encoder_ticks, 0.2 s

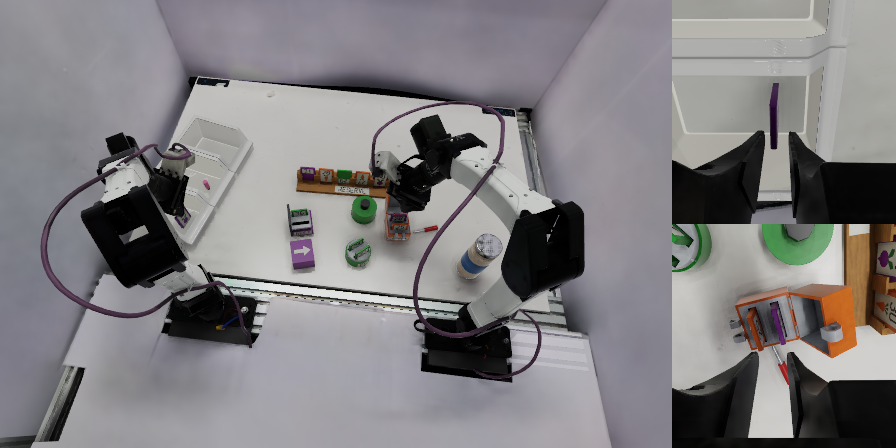R joints 26 92 74 -55 -21 -55, 283 -130 127, 6 43 -90, 99 -11 1, 23. L joints 37 81 52 -46 18 49, 226 443 78, 37 -10 -92, -24 -97 0, 21. Camera -198 5 891, 47 3 -88, 11 -99 2
2344,3100,2886,1418,1805,1424,23,2471,2967,2640,1520,2248,2601,21

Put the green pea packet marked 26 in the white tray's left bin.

2304,3153,2902,1383,1703,1215,22,2420,2933,2724,1404,2230,2590,22
